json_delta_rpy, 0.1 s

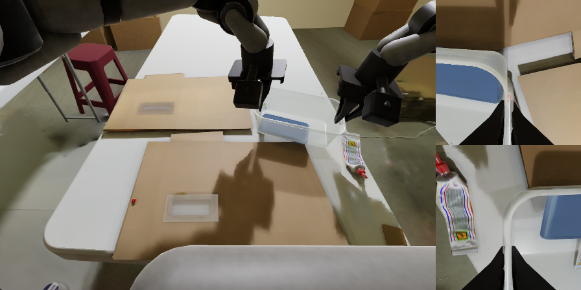R 407 -198 83, 4 15 -99, 28 95 15, 6. L 450 -35 82, 1 -17 -99, 29 94 -16, 5. Base. Camera 63 56 365, 69 -1 -73, 0 -100 1

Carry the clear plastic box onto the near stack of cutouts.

{"right": {"position": {"x": -7.6, "y": 9.8, "z": -1.0}, "rotation": {"roll": 0.1, "pitch": 0.1, "yaw": 1.0}, "grip": 0.00}, "left": {"position": {"x": -10.5, "y": 10.6, "z": -0.8}, "rotation": {"roll": 0.3, "pitch": 0.2, "yaw": 1.0}, "grip": 0.00}}
